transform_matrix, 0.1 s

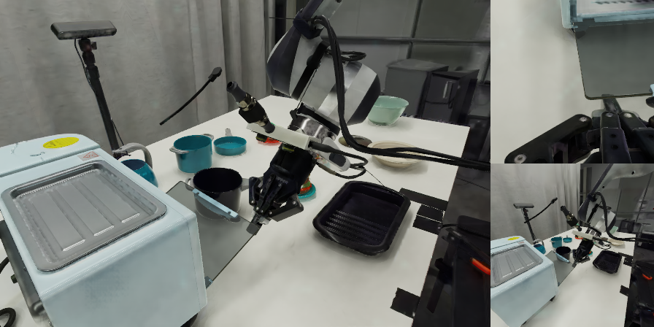R 528 133 77, 21 69 -70, 96 -29 -1, 0. Camera 294 502 435, 50 -74 -46, -84 -55 -3
matrix: 0.208 0.956 0.206 0.528 0.666 -0.292 0.686 0.133 0.716 -0.006 -0.698 0.077; gripper: 0.000

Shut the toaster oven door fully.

matrix: 0.206 0.954 0.217 0.538 0.641 -0.299 0.707 0.154 0.740 -0.006 -0.673 0.112
